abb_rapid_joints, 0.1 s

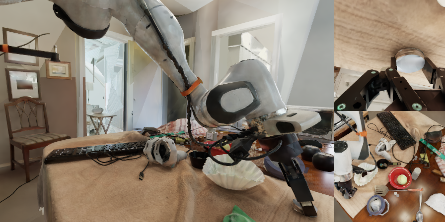R joints 15 57 -42 -102 35 161 30, 630 -342 14, 14 -40 -91, 94 34 -1, 43. Camera 168 -378 244, 68 73 -9, 73 -68 2
MoveAbsJ [15.0,57.1,-42.1,-101.6,35.3,160.7,30.0], vmax, fine, tool0;
g_MoveTo 42.6;

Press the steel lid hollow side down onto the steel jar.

MoveAbsJ [15.5,56.6,-42.5,-102.1,35.1,160.5,30.0], vmax, fine, tool0;
g_MoveTo 2.8;
